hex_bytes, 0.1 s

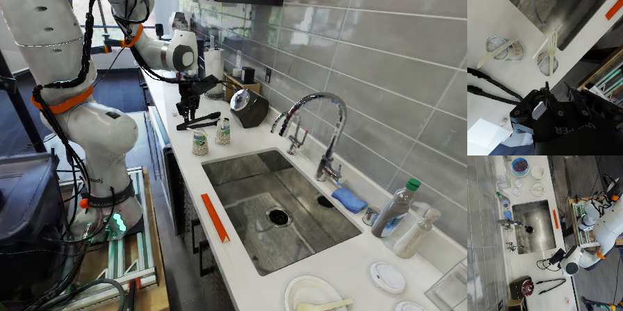R -166 456 922, 1 100 -2, -45 -1 -89, 40. Camera 803, 3 57 82, 100 -6 0

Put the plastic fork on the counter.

8008008008008008008B5
